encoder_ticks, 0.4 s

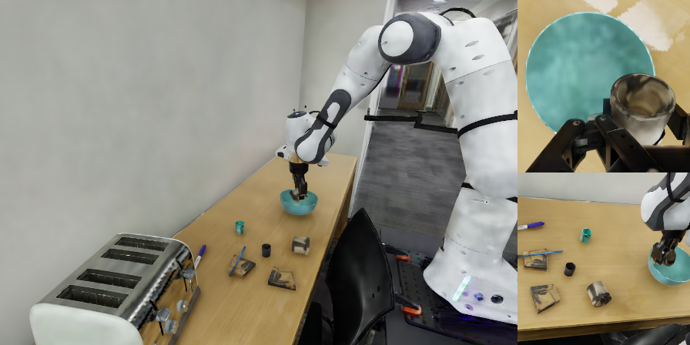R joints -19 29 -8 -122 -20 153 -43, 508 -291 118, -4 -23 -97, -55 82 -17, 55. Camera 240 706 607, 39 -85 -37, -90 -43 2
1829,2375,1955,655,1816,3786,1564,55

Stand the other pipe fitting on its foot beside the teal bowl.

2004,2386,1899,696,1669,3542,1695,16
